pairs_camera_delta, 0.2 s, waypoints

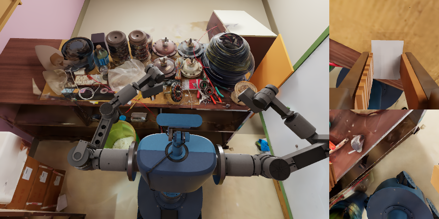R 471 -24 1135, -1 21 98, 71 69 -15, 68. L -78 -76 1273, 0 48 88, 91 -37 19, 18. Camera 1131, 0 -47 -88

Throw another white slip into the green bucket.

R: position x=+0 y=+0 z=+0 rotation rx=-0.1 ry=+0.0 rz=-0.1 | L: position x=-22 y=+4 z=-2 rotation rx=-1.0 ry=+0.8 rz=+0.7 grip=-18
